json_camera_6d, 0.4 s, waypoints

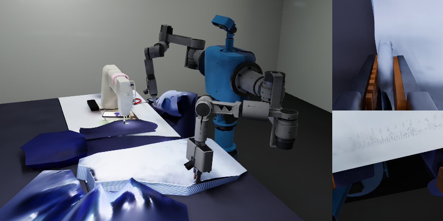R -68 -56 2247, 13 91 38, -11 -37 92, 68. L 120 269 1500, -5 94 32, -40 -32 86, 9. Camera 822, 0 -94 -34
{"right": {"position": [-0.068, -0.056, 2.247], "rotation": [-0.986, 0.158, -0.053, -0.110, -0.372, 0.922], "gripper": 0.068}, "left": {"position": [0.120, 0.269, 1.500], "rotation": [-0.916, 0.082, -0.392, -0.397, -0.317, 0.861], "gripper": 0.009}}

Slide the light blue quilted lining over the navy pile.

{"right": {"position": [-0.068, -0.056, 2.247], "rotation": [-0.986, 0.159, -0.055, -0.112, -0.371, 0.922], "gripper": 0.068}, "left": {"position": [0.120, 0.259, 1.496], "rotation": [-0.916, 0.080, -0.393, -0.397, -0.317, 0.861], "gripper": 0.000}}
